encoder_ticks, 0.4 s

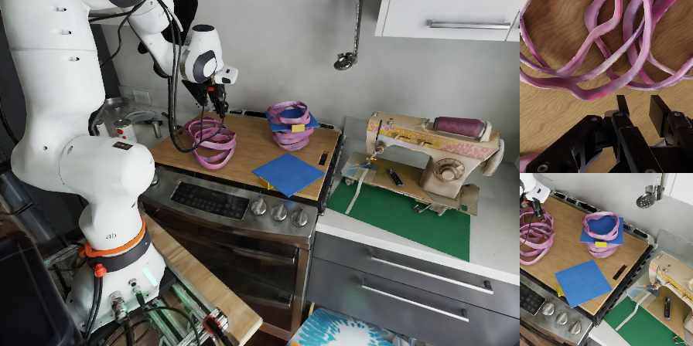R joints 32 12 -4 -125 12 156 32, 563 304 206, 25 21 -95, 22 94 27, 28. Camera -78 -518 646, 59 56 -59, 68 -73 -2
2416,2182,1997,629,2187,3818,2411,28

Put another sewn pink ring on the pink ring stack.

2408,2146,2044,569,2284,3857,2322,28
